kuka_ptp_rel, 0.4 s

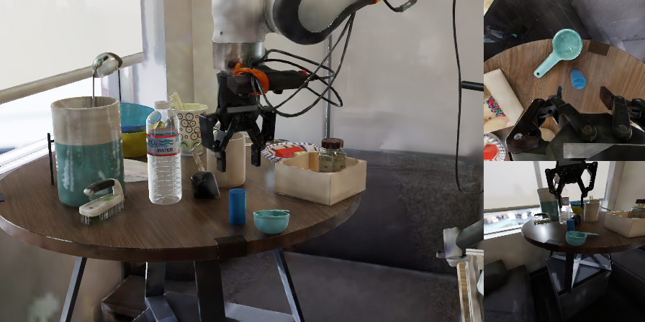R joints 1 2 26 -111 -2 113 75, 508 254 107, 0 0 -100, 72 70 0, 67. Camera 215 1449 461, 23 -94 -27, -97 -23 -1

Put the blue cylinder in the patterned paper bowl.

PTP_REL {A1 -0.91, A2 0.09, A3 0.89, A4 -0.01, A5 -0.07, A6 0.06, A7 0.00}
GRIP(66.5)
